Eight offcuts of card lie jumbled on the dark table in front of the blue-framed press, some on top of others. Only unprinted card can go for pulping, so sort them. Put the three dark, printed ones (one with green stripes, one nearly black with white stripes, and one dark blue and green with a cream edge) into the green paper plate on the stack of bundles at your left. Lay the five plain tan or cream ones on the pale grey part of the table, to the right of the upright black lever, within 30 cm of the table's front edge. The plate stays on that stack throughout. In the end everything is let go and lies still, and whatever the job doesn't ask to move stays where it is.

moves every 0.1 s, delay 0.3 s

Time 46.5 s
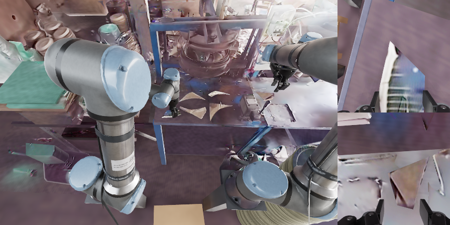C555 R659675416500600499511501599052 L500699390501600501474500597062

hold
hold
hold
hold
L500501500
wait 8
L500501499
hold
hold
hold
hold
hold
L500499499
L500497499
L499492500500500500460
L498487501500500500460
L492473504500500500460
L486460508
L477447514500496500490
L469437518500493500490
L461432522501490500490
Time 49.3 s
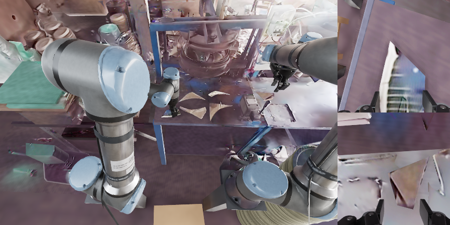C555 R659675416500600499511501599052 L499695390500600500474500597061

L456430524501488500490
L452430526501487500490
L450431527501486500490
L448432528501486500490
L446433528500486500490
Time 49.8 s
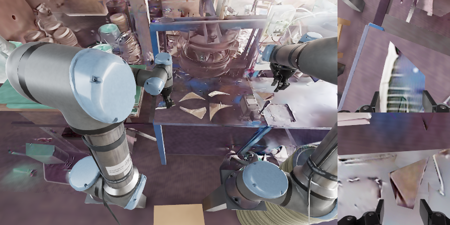C555 R659675416500600499511501599052 L488677396500600500466500594061

L445433528500485500490
L444434529500485500490
L444435529501485500490
L443435529501486500490
L443436529501486500490
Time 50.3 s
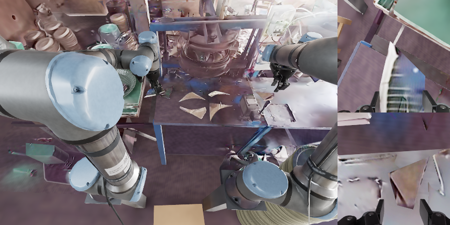C555 R659675416500600499511501599052 L472657405500600500452500588061

L442436529501486500490
L456451522501489500490
L470466515500492500490
L483479508500496500490
L492488504
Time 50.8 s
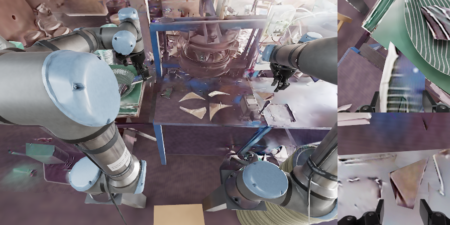C555 R659675416500600499511501599052 L456639414500600500440500580061

L496493502
L498496501
L499498501
hold
hold
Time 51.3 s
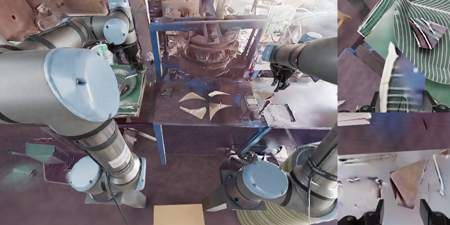C555 R659675416500600499511501599052 L451634416500600500437500578061

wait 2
L479516516500493500490
L429552548500479500490
L375589570500465500490
L385582562500468500490
L410564545500476500490
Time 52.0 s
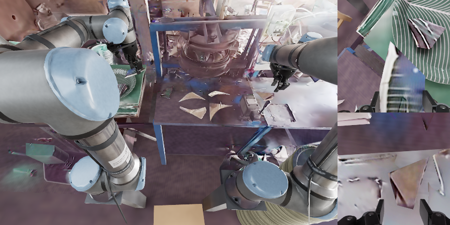C555 R659675416500600499511501599052 L449636418500600500435500576061

L419557532500479500490
L446538519500486500490
L462527512500490500490
L478516507500494500490
L489509503
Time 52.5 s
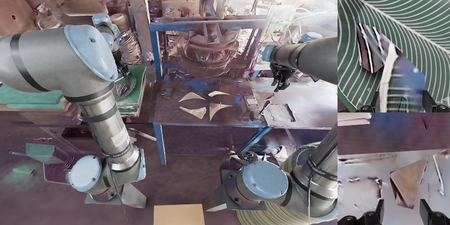C555 R659675416500600499511501599052 L419657434500600500416500554061

L495505501
L498503501
L499502500
hold
hold
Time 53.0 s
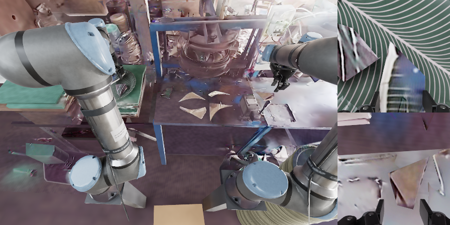C555 R659675416500600499511501599052 L414660436500600501413500550061

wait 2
L501505500
L501510500
L501514500
L501517499
L501515499
L501512499
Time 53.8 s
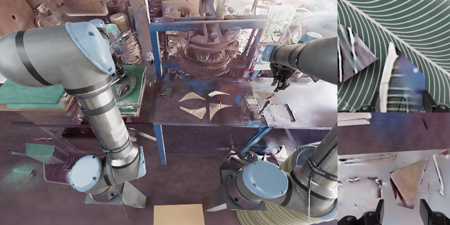C555 R659675416500600499511501599052 L413662436500600500413500550061

L500508500500500500516
L500506500500500500516
L500503500500500500516
L500501500500500500516
L501494500500501500513
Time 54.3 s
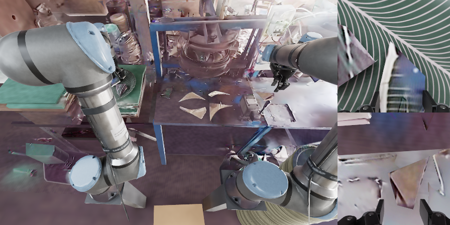C555 R659675416500600499511501599052 L413666436500600500413500550061

L502487500
L508472500
L513458501
L525443502500501500473
L535433503500500500473
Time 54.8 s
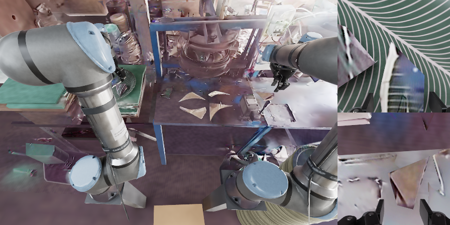C555 R659675416500600499511501599052 L414665436500600500413500550076

L545428504500501500473
L552425504
L542442503501501500489
L546443503
L549443503
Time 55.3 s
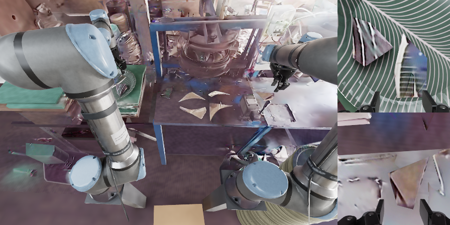C555 R659675416500600499511501599052 L423647437500600500414500551049

L556440504
L562436504501501500500
L549450503
L535465502
L520480501
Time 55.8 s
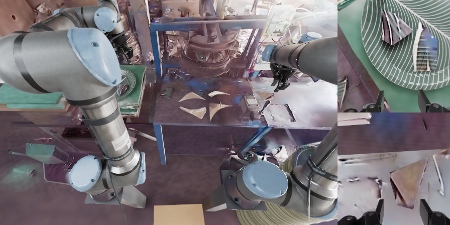C555 R659675416500600499511501599052 L438630438500600500414500551049

L511490500
L505496500
hold
L497502500
L496503500
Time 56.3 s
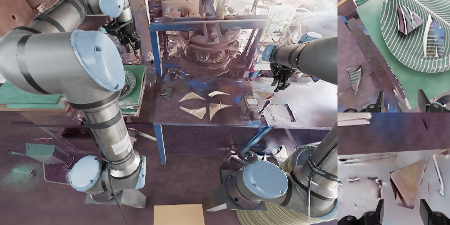C555 R659675416500600499511501599052 L447621438500600501414500552049

L496504500
L496504500
L497503500
L498501500
hold
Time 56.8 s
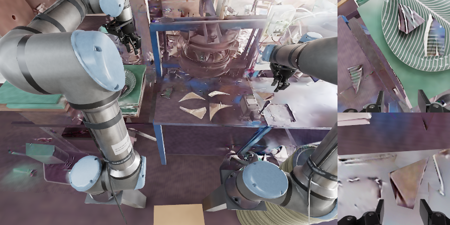C555 R659675416500600499511501599052 L447621438500600501414500552049

hold
hold
hold
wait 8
L506509503
L524532512500501500500
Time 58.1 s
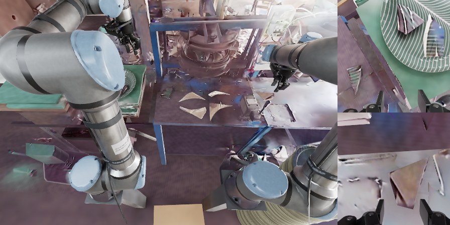C555 R659675416500600499511501599052 L446621438500600501414500552049

L550566522
L580605527499502500500
L571592523
L589615517
L567587510
L582606502499502500500
L562581499
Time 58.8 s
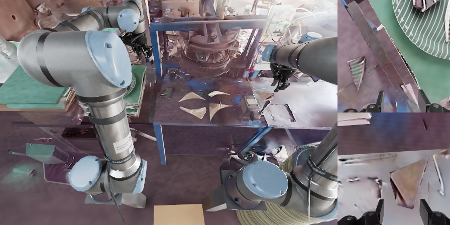C555 R659675416500600499511501599052 L464643445500600501415500553049

L574596491
L574597485
L566587483
L548565485
L530542489
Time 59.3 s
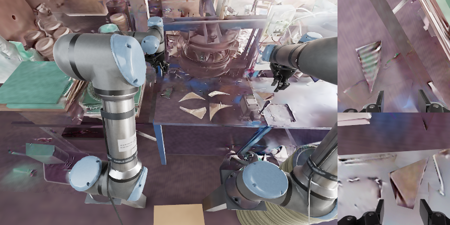C555 R659675416500600499511501599052 L486671446500600500416500554049

L515524493
L507513496
L503507497
L501504498
L500502499
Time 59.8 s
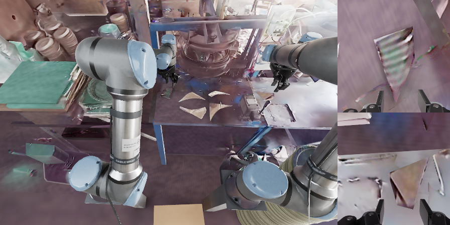C555 R659675416500600499511501599052 L498686442500600500416500554049

hold
hold
L499498500
L499498500
L499498500
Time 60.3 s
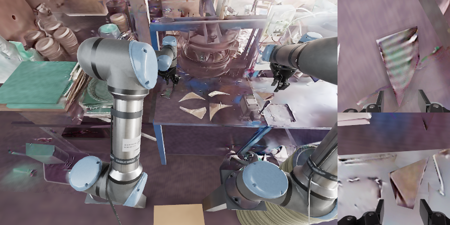C555 R659675416500600499511501599052 L498687441500600500416500554049

L499498501
L499498501
L499498501
L500498501
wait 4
L501504500
L501508500
L501511499500501500500
L501513499
L501516497
L501515497
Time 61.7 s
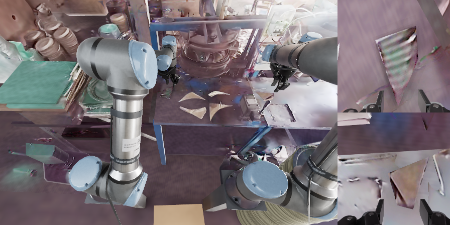C555 R659675416500600499511501599052 L498687442500600501416500554049

L501515497
L501514497
L501512497
L501511498
L500511498
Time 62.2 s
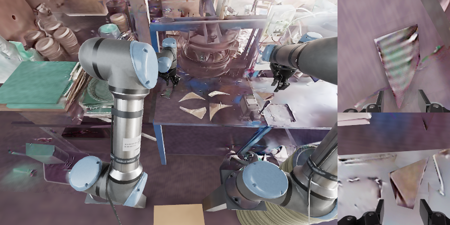C555 R659675416500600499511501599052 L498690442500600501416500555049

L500511498
L500511498
L500510498
L500510498
L500508498
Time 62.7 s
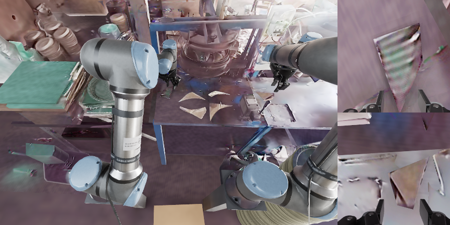C555 R659675416500600499511501599052 L498692442500600501417500555049

L500508498
L500508498
L500508497
L500508497
L500508497
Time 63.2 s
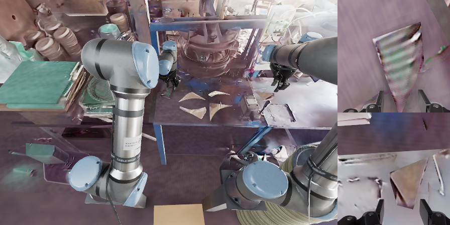C555 R659675416500600499511501599052 L498694442500600501417500555049

L500508498
L500509498
L500508498
L500508498
L500508498
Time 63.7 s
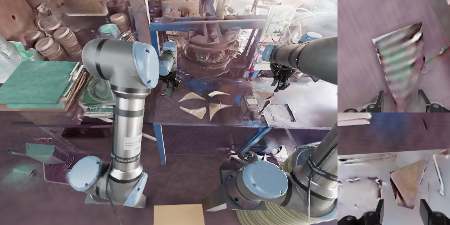C555 R659675416500600499511501599052 L498695442500600501417500555049

L500508498
L500507498
L500506498
L500505497
L500505497
